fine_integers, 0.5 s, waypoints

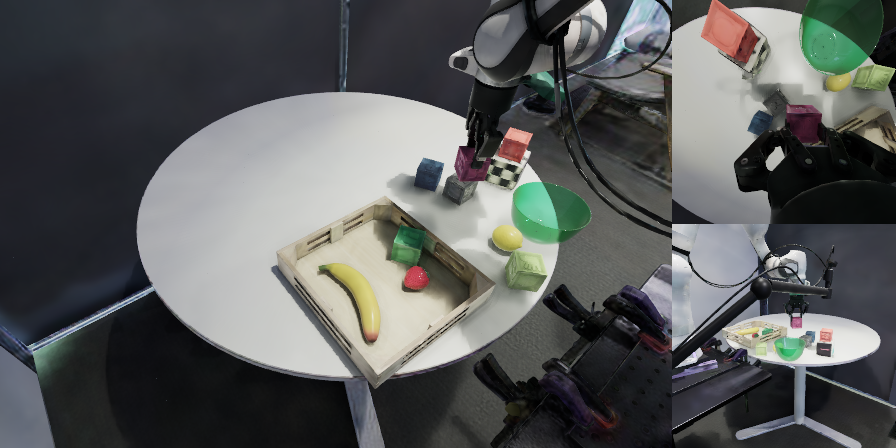R 564 -142 152, -1 -1 -100, -79 61 0, 49. Camera 222 490 608, 56 -44 -71, -61 -79 1
56398,-14221,15179,13831,-28008,98,4850

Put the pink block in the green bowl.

43583,-21359,16090,9817,-29859,-15,859
